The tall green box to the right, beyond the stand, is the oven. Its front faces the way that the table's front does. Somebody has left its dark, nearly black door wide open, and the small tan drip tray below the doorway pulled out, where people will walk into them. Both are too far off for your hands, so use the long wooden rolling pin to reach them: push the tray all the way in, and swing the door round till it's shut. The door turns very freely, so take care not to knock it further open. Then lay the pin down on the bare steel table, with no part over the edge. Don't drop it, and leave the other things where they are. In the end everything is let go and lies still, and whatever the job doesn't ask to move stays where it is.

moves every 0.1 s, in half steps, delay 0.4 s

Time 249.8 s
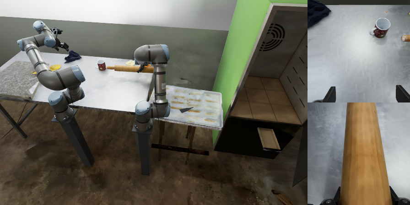C545 R458781646442581510518501598065 L306702608510588546599497483088

R500448504
R500444504
R500442502
R500450502
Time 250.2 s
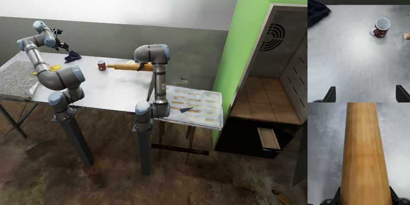C545 R458776646442581510518501598065 L306702608510588546599497483088

R500448502
R500448502
R500454504
R500464504
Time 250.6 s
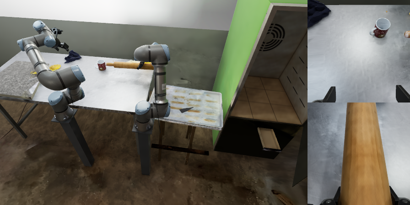C545 R458771646442581510518501598065 L306702608510588546599497483088

R500474504
R500480502
R500484502
R500488502
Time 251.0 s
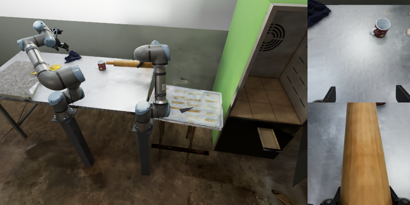C545 R458766646442581510518501598065 L306702608510588546599497483088

R500492502
R500496502
hold
hold
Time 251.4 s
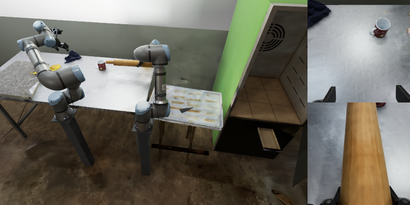C545 R458764646442581510518500598065 L306702608510588546599497483088

hold
hold
R510500499498504500490
R542492494498512500490
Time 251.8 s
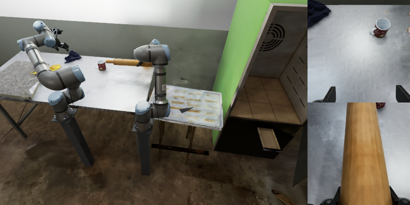C545 R458763647442581511518500598065 L306702608510588546599497483088

R589478487494526499490
R650462473492542499490
R711448454488560499490
R766436428484578500490
R719448435488566501490
R750440405486578501490
R684458424490558501490
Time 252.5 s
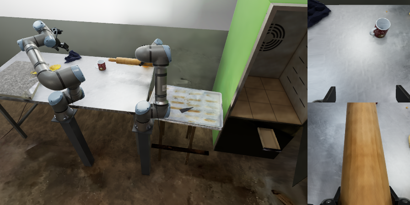C545 R470760645444581516529502596065 L306702608510588546599497483088

R724448388486574503490
R762438344484590506490
R716450363486576505490
R745442316485594508490
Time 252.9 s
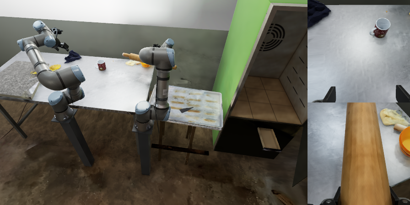C545 R500753637450582528557507582065 L306702608510588546599497483088

R677458356488570505490
R702452306489588507490
R648464347491568507490
R673458290491588509490
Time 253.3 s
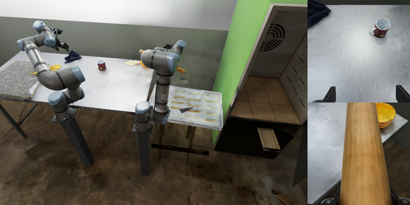C545 R528746621459583538580512559065 L306702608510588546599497483088

R627470335493568507490
R647464277491590511490
R608474325493568509490
R618468268493588511490
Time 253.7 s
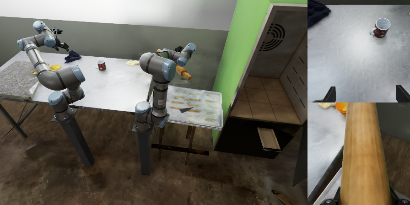C545 R550740601471584546594516529065 L306702608510588546599497483088

R612466222493604515490
R586474267495588513490
R575474234495600515490
R545484303497574510490
